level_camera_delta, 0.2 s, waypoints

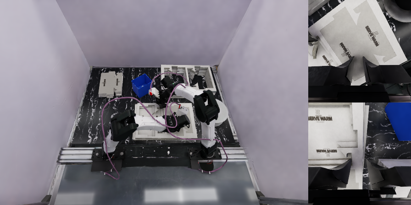R 60 904 540, -56 83 -1, -2 0 100, 55. L 162 901 380, 33 73 60, 86 2 -51, 30. Camera 956, 1 85 52, 100 -2 0

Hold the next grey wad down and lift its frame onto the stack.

R502505496498500499499 L503510504498502499501
